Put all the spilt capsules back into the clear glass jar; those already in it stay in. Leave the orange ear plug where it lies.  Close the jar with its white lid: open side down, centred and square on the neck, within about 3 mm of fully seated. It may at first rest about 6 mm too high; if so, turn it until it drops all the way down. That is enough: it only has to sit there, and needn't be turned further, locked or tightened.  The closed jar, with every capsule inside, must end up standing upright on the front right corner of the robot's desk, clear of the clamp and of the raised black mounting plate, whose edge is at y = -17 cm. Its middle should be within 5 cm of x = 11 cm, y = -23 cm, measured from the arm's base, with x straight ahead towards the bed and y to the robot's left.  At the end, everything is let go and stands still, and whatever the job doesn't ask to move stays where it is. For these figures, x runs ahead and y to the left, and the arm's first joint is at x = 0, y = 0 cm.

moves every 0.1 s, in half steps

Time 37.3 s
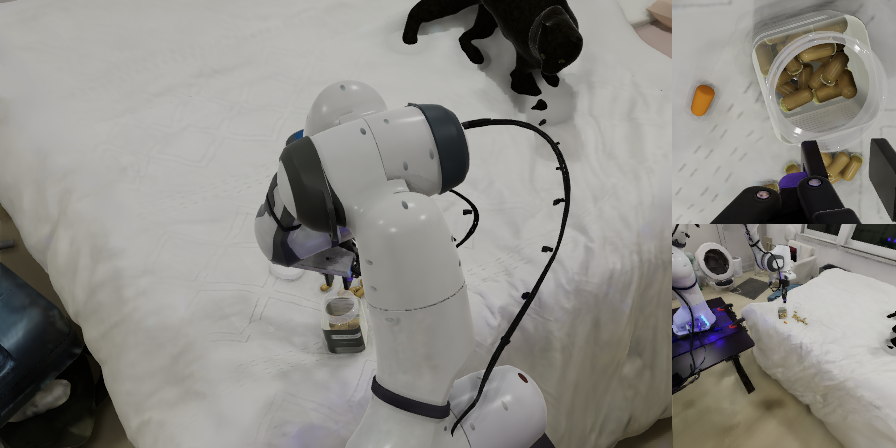C542 R504825572514599510406510534027e512683481

R559474550492512502500
R561494555493514504500
R560506564493514504500
R560516570493516506500
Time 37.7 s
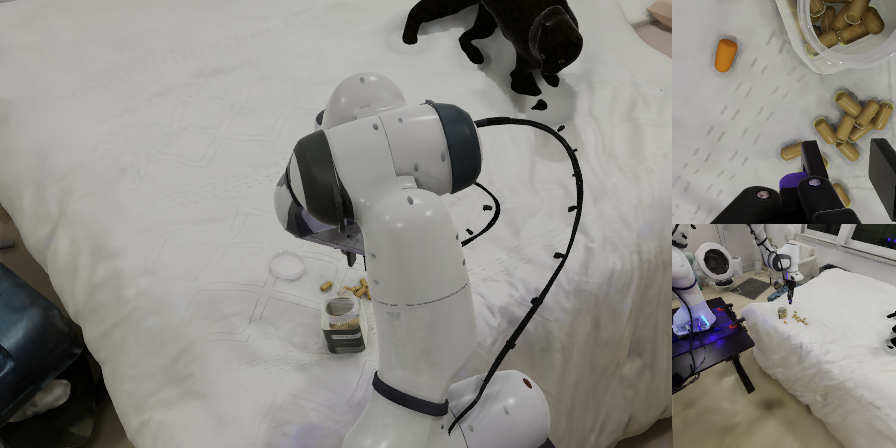C542 R514822581512599508410507544027e516685485

R559522574491516506500
R555524577491516506500
R554530578491516506500
R552536578491516506500
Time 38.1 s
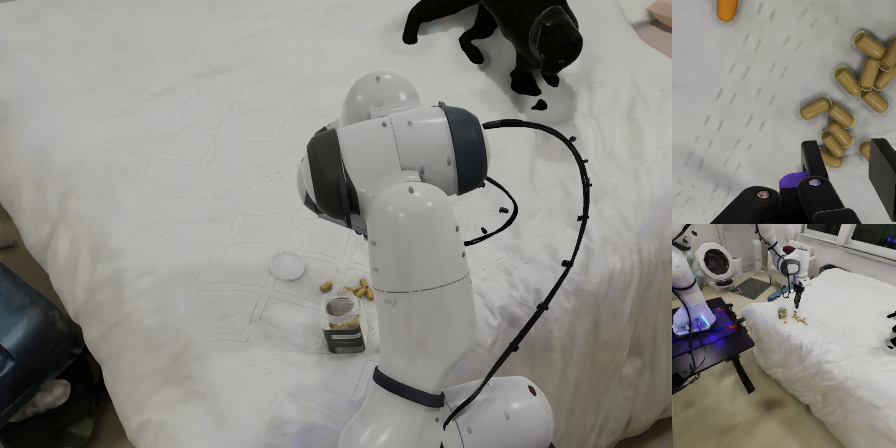C542 R524825592508599506415504553027e520692492

R549542575491516506500
R546552573492514508500
R544558572494514508500
R541560568494514508500
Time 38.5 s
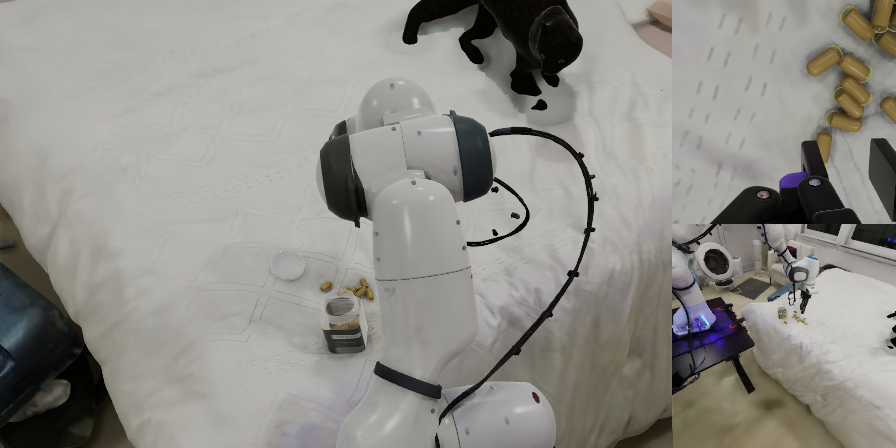C542 R532832601505600504421501562027e523701500

R529546551493510506500
R521540546493508504500
R516532541495506503500
R513528538495506503500
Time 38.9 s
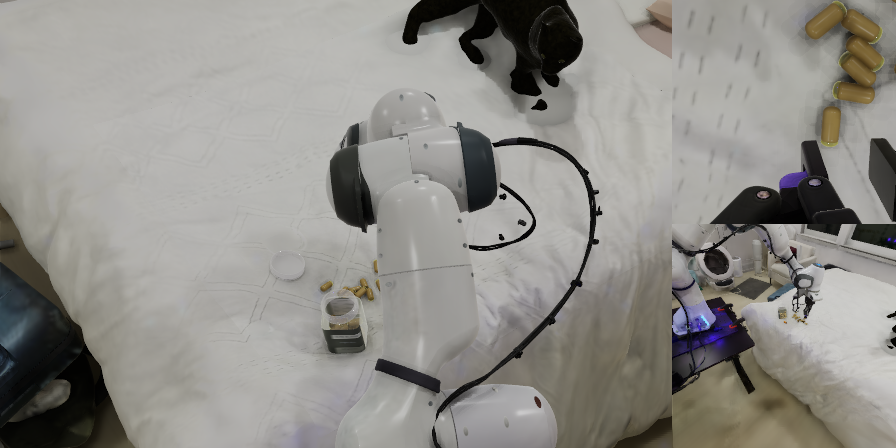C542 R537839607502600503425500566027e526709506

R514526534495506503500
R513522528495506503500
R509516522495504503500
R505514519494504501500
